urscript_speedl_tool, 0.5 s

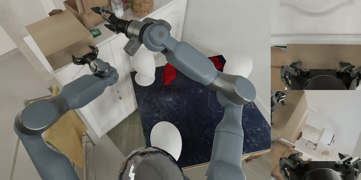R -190 421 681, -79 5 61, -27 -92 -29, 103. L -354 651 745, -61 14 78, -79 0 -62, 103. Camera 1117, -6 82 58, 100 8 0

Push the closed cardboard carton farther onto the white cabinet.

speedl(in_tool([0.000, 0.000, 0.000, 0.00, 0.00, 0.00]), a=5) # right
rq_move(0) # right
speedl(in_tool([-0.008, 0.002, 0.055, -0.01, 0.00, 0.00]), a=5) # left
rq_move(0) # left
